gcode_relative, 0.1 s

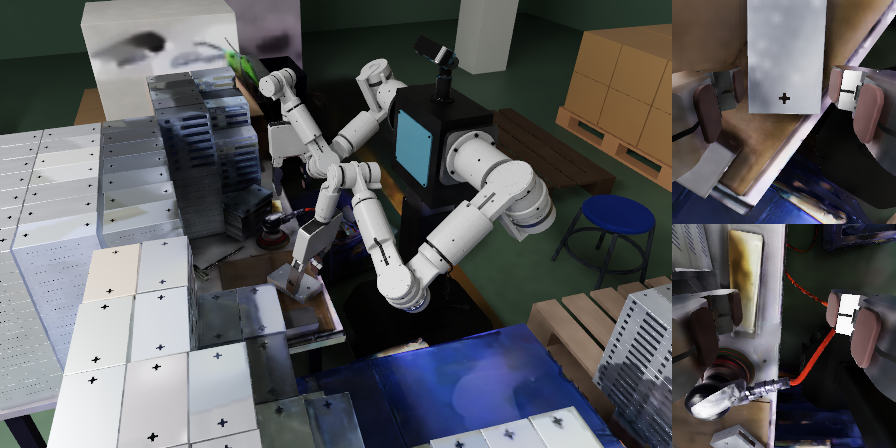R 359 -438 213, 1 0 -100, -100 2 -1, 101. L 458 51 167, 15 -25 -96, -86 -51 0, 102. Camera 779 1245 1228, -28 -78 -56, -94 34 0

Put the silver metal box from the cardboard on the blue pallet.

T2 G91 G1 X1.3 Y2.9 Z-3.9 A0.4 B-0.2 C0.1 S102.0
